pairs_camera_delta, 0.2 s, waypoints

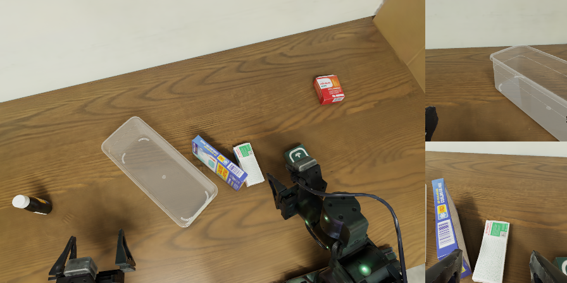R 155 73 629, -43 -59 69, 89 -38 23, 49. L -242 204 571, -13 -87 47, 99 -13 3, 95. Camera 776, 0 -37 -93

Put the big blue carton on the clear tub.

R: position x=-33 y=-15 z=-12 rotation rx=-4.0 ry=+2.8 rz=-9.8
